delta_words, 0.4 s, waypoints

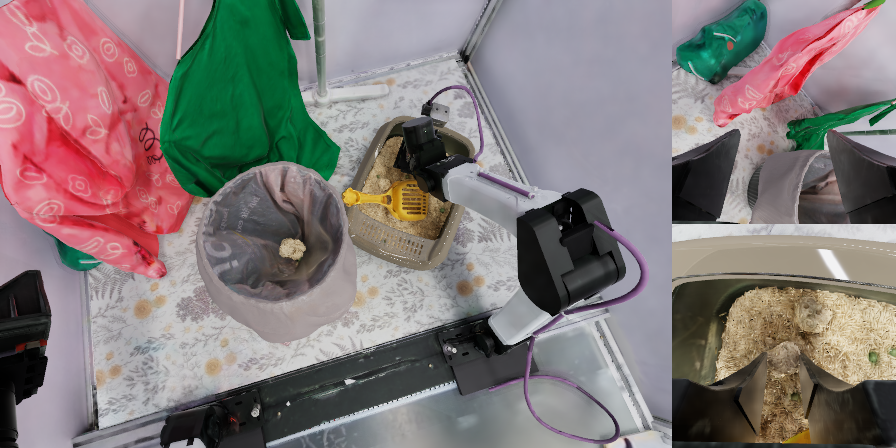R 185 723 382, 7 70 71, 97 11 -21, 31. L -349 353 1, -58 30 76, 50 -61 62, 87. Camera 767, 0 96 27, 100 0 0

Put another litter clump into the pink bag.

R left 31 up 106 near 21 tipaway 6 ccw 7 tipleft 1 close 6 L right 0
